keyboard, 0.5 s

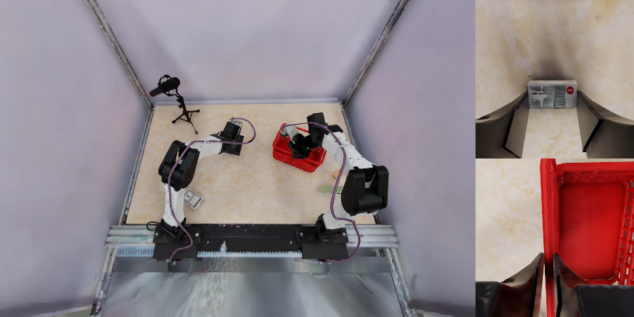R 230 847 487, -49 84 24, 47 1 88, 12. L -56 952 583, 18 82 55, 95 0 -30, 54. Camera 973, -3 87 49, 100 3 0

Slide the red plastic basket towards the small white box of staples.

R> a58 r1 s42 e14 x1 L> a40 r50 s6 q3 x3
